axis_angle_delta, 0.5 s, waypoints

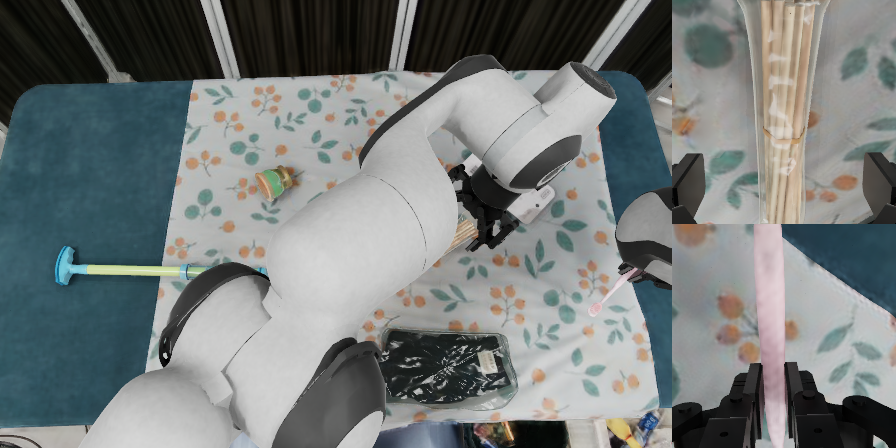R 427 -488 109, -1 0 -100, -75 -67 0, 11. L 508 -208 91, -23 31 -92, -80 -60 0, 75. Camera 211 0 863, 37 0 -93, 1 -100 0

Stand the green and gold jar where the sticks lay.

right position: 0.0 0.0 0.0; rotation: -0.95 0.27 -0.17 0.1; gripper: 0.0
left position: 1.9 4.1 1.0; rotation: 0.82 0.52 -0.24 1.7
